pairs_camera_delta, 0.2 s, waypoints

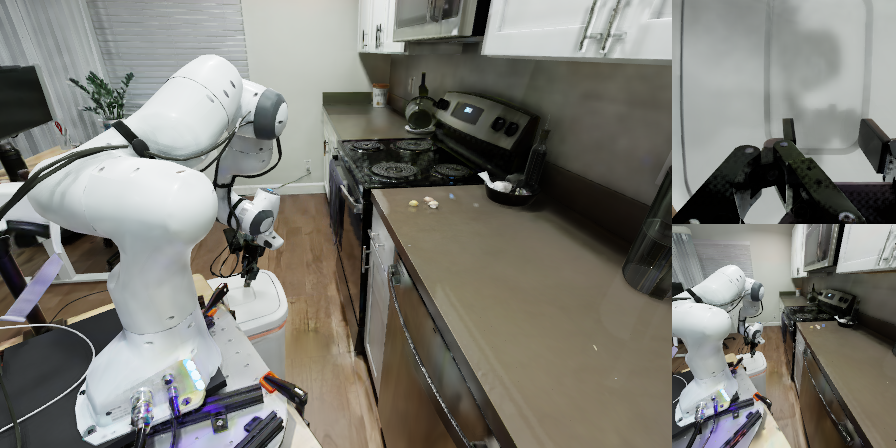R -322 199 1158, -32 88 34, -41 -45 79, 50. Camera 458, 0 -88 -47

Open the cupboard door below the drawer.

position x=+38 y=-17 z=-9 rotation rx=+0.7 ry=+3.3 rz=-5.0 grip=+1
